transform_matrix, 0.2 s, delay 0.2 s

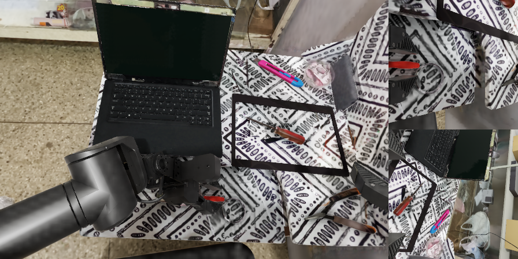R 267 -337 305, 79 22 -57, 26 -96 -1, 108. L 262 -110 37, -9 -64 -76, -99 13 0, 35. Camera 156 29 685, 41 -15 -90, -12 -99 11
right matrix: 0.552 0.263 0.791 0.267 0.144 -0.965 0.220 -0.337 0.821 -0.007 -0.571 0.305; gripper: 0.108
left matrix: -0.100 -0.991 -0.088 0.262 -0.757 0.134 -0.640 -0.110 0.646 0.003 -0.764 0.037; gripper: 0.035

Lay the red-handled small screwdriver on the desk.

left matrix: -0.100 -0.991 -0.092 0.262 -0.758 0.136 -0.638 -0.111 0.644 0.006 -0.765 0.025; gripper: 0.036
